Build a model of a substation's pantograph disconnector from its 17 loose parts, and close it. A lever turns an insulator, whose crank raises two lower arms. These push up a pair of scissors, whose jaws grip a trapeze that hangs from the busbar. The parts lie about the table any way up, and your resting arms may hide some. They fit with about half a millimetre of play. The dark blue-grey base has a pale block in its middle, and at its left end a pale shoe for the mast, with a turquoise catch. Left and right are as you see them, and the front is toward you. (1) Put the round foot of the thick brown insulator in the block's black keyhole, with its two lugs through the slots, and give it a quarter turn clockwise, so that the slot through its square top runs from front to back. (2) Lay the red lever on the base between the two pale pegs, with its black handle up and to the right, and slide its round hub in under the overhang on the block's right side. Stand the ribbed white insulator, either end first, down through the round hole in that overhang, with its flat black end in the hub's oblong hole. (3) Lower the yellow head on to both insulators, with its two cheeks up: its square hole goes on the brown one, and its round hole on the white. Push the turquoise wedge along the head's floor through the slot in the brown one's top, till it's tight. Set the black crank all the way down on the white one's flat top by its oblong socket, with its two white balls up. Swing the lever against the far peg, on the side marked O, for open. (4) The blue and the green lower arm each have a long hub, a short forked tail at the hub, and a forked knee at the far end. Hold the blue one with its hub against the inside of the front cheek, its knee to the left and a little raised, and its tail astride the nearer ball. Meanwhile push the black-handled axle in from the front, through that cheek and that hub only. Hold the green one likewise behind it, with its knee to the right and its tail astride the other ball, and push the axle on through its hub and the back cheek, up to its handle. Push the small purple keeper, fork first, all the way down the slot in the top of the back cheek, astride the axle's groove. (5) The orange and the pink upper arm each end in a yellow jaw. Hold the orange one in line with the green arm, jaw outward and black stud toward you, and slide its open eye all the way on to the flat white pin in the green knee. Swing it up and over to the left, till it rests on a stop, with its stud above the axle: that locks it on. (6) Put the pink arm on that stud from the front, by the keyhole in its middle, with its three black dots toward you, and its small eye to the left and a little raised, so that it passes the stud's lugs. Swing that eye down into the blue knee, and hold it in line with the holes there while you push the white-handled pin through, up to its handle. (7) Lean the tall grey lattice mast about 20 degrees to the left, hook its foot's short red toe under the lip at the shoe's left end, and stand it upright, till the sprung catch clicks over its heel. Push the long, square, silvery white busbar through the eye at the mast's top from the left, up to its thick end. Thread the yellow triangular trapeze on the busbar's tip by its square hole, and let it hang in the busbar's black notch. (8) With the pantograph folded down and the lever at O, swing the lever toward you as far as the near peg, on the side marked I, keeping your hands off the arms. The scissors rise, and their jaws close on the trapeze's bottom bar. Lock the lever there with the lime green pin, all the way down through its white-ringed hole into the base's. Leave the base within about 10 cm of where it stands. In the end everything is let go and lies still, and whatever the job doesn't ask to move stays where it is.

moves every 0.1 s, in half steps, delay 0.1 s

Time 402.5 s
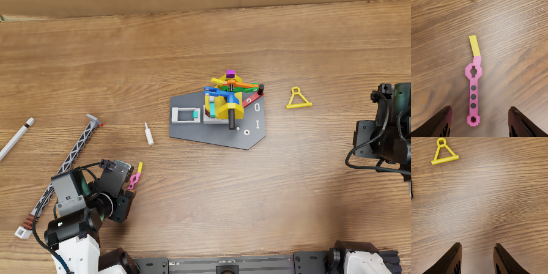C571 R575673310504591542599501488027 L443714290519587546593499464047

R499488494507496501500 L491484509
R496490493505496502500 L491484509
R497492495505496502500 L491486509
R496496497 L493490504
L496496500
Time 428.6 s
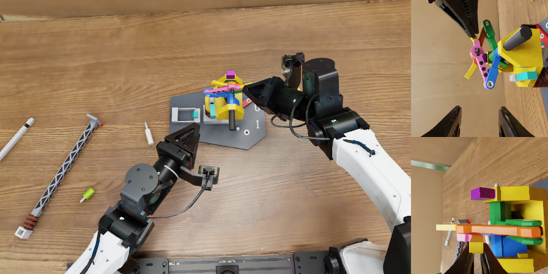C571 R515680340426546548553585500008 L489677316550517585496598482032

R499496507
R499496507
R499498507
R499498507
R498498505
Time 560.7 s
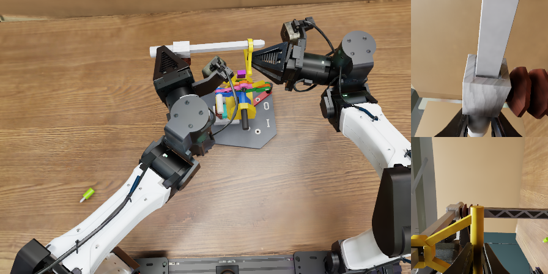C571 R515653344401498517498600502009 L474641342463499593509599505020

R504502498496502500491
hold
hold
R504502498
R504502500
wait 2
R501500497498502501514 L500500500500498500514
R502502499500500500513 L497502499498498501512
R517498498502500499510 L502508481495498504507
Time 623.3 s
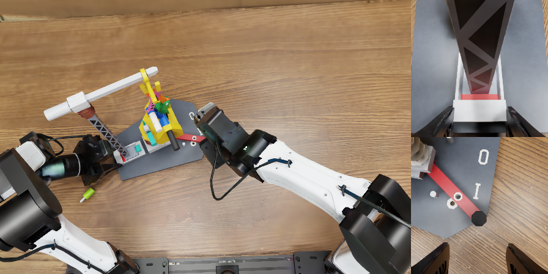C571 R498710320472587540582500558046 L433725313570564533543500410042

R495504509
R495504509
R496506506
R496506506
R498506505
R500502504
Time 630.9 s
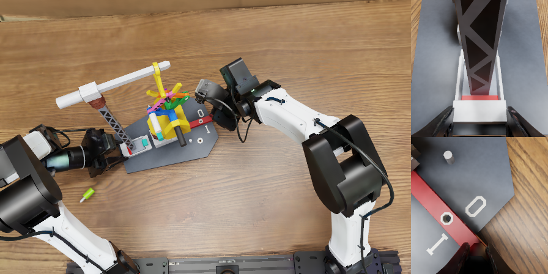C571 R497722343453586518540502591015 L437725318577555531538500407042

L500500496
L500500496
L500500496
L500500496
L500500496
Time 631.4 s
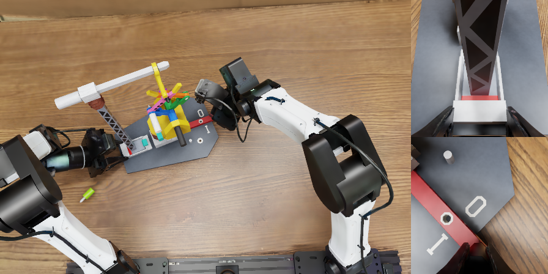C571 R497722343453586518540502591015 L437725318577555531538500407042

hold
hold
hold
hold
hold
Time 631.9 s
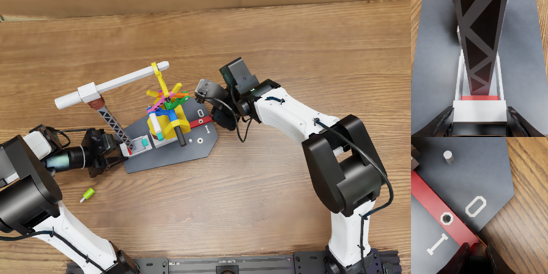C571 R497722343453586518540502591015 L437725318577555531538500407042

hold
hold
hold
hold
hold
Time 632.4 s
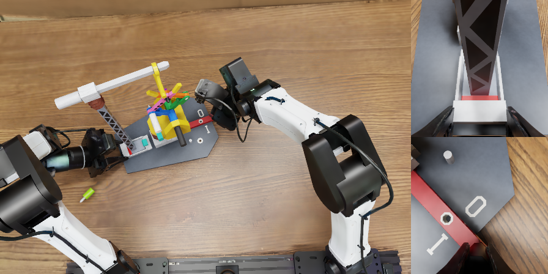C571 R497722343453586518540502591015 L437725318577555531538500407042

hold
hold
hold
hold
hold
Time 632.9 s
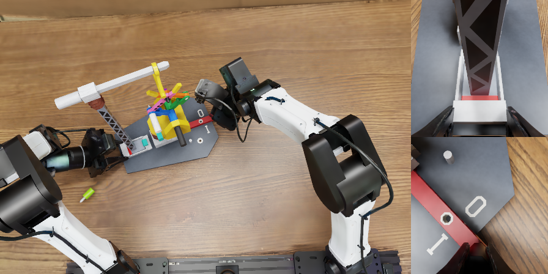C571 R497722343453586518540502591015 L437725318577555531538500407042

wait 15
R505500502 L504494503
R511500504 L508488507502500499490
R516500505 L513484509
R521502507 L519480511504500498490
R528502511 L524478513
R533502513 L528474517503504496490
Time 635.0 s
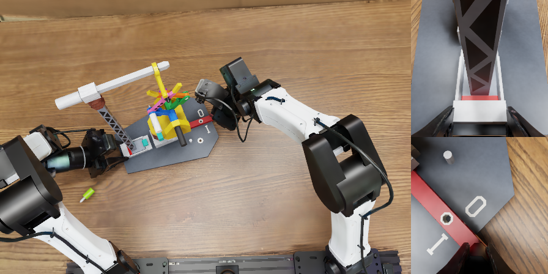C571 R498722343453586518540502592015 L437725318577555532539500408043

R537504513500502500490 L532474520502504495490
R540504514 L533474522505506496490
R543504515500506500490 L535474521504506494490
R545506514500508500490 L537474520505506493490
R548506512499510498490 L536478524505506493490
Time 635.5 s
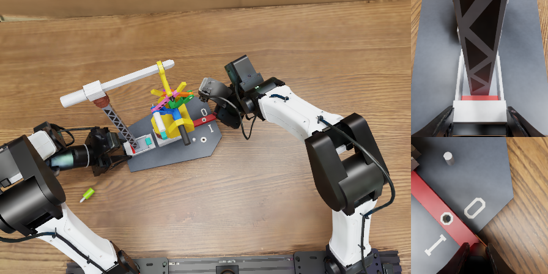C571 R500722344453586518539502592015 L440725319577556531538500407043

R550506511497512499490 L536480529505508491490
R554506509497514499490 L540480532505510491490
R555506508497516499490 L541480533506510490490
R556506506497516499490 L541480533506510490490
R556506506499516498490 L541480533505510488490
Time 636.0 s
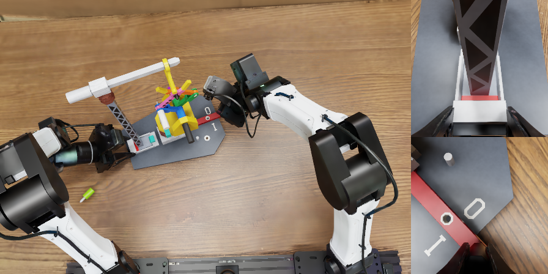C571 R503722345452586519540502592015 L442725321577556530536500407043

R558506505499516498490 L541480533507512488490
R558506505496518497490 L542480535507512488490
R560506504496518497490 L544480534507512488490
R560506504496518497490 L543480533507512488490
R561506501496518497490 L544478532507512488490
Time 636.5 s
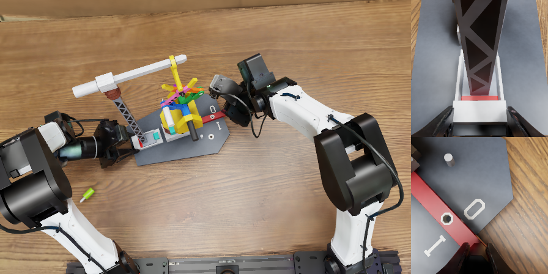C571 R506722346452585521542502591015 L445725324579555527533499406043

R561506501498518496490 L544478532507512488490
R561506501498518496490 L544478532507512488490
R561506501496518495490 L544478532506512486490
R561506501496518495490 L545478529506512486490
R561506501496518495490 L545478529506512486490
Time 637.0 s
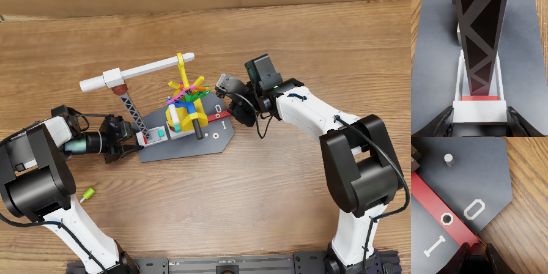C571 R510722346452585522545502589015 L448725326581554524529499404043

R562506499498518496490 L548478530506512486490
R563506500498520496490 L548478530506512486490
R564506498497520495490 L548478530505512487490
R562506499496520495490 L547478528505510487490
R562506499497518495490 L547478528505510487490
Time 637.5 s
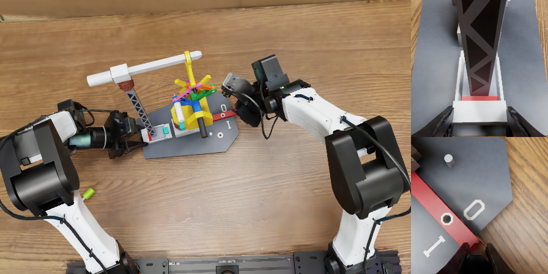C571 R513722346453585524548502587015 L451725329582553521526499403043

R562506499497518495490 L547478528505510484490
R564506498497520495490 L550478529505512484490
R564506498498520496490 L550478529505512484490
R564506498498520496490 L550478529505512484490
R564506498497520495490 L549478527504510485490
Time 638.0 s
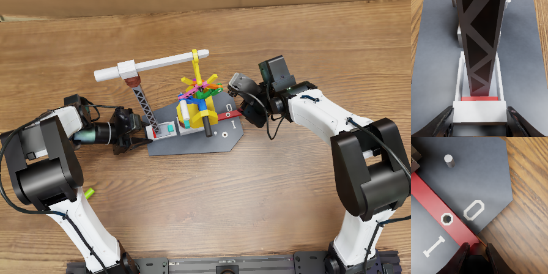C571 R517721346454585525552502586015 L454725331584552519522499402043

R564506498497520495490 L550478529505510487490
R564506498497520495490 L552478528505510487490
R565506497497520495490 L552478528504512485490
R564506495497520495490 L552478528504512485490
R563506496497520495490 L551478526504512485490
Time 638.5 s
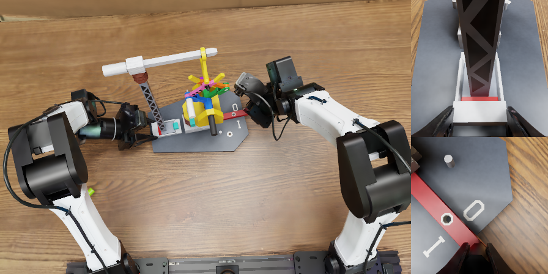C571 R521721346455585527555503583015 L458725334585550515518499402042

R562506494497518495490 L550478525504510485490
R562506494497518495490 L550478525504510485490
R564506493497520495490 L552478524504510485490
R557506494497518495490 L546478522504508485490
R557506494498518496490 L546478522504508485490
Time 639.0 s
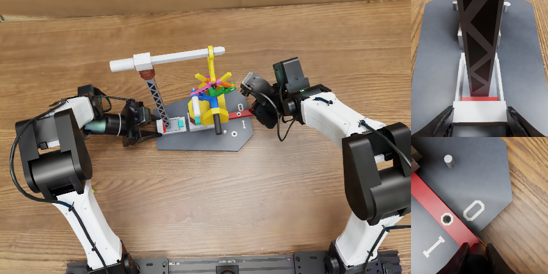C571 R525721346456585528558503582015 L461725335586549513515500401042

R557506494498518496490 L546478522504510485490
R557506494497518495490 L546478522503510487490
R557506494497518495490 L546478522503510487490
R559506493497518495490 L548480521503510487490
R555506493497518495490 L545480520503508487490
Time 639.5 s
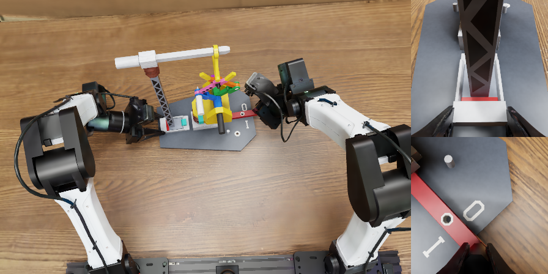C571 R527721346456585529559503581015 L463725337587548511513499401043

R550506493497516495490 L542478517503508487490
R547506495497516495490 L537480515503506487490
R547506495497514495490 L536480514503506487490
R544506494497514495490 L536480514503506487490
R544506494497514495490 L536480514503506487490
R545506496497514495490 L536480514503506487490
R542506495497514495490 L534480515503506487490
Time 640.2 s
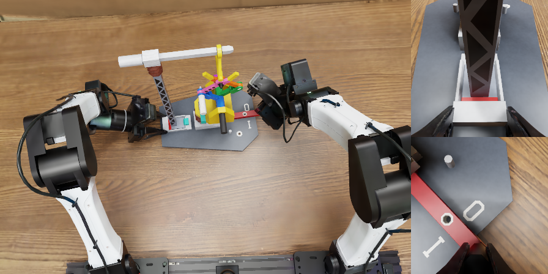C571 R529721346456585530560503580015 L464725337588547510511500401043

R538506497497514495490 L531480514502506490490
R538506497497514495490 L531480514502506490490
R536506496497512495490 L528480511502504490490
R534506497498512496490 L525480510502504490490
R532506498500512496490 L525480510502504490490
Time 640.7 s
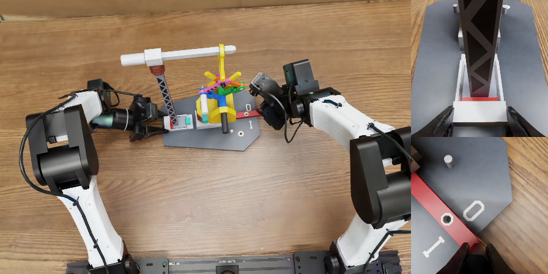C571 R530721346457585530561503579015 L465725338588547509510499401043

R528506498500510496490 L520480508502502490490
R521506498498508496490 L513480505502500490490
R518506500497508495490 L512480505503500492490
R518506500498508496490 L511480504503500492490
R516504501500506496490 L509482505503500492490
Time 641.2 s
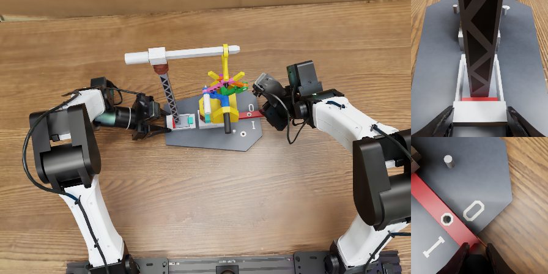C571 R532721345457585531563503578015 L467725338588546507508499400043

R515506499498506496490 L509482505503498492490
R512506501498506496490 L506482504503498492490
R510504502500506496490 L504482505503498492490
R510506502500504496490 L504482503503498492490
R510504502500504496490 L504482503503498492490
R508504503 L502482504503498492490
R508504503 L504482503503498492490
R508504503 L504484503503498492490
R508504503 L502484504503498492490
R508504503 L504484503503498492490
R508504503 L504484503503498492490
R508504503 L504484503503498492490
R508504503 L504484503501498493490
R502506508505488496490 L502492499500498496490
R494506514509472496490 L500500496499500498490
R489502532512458497490 L499504494
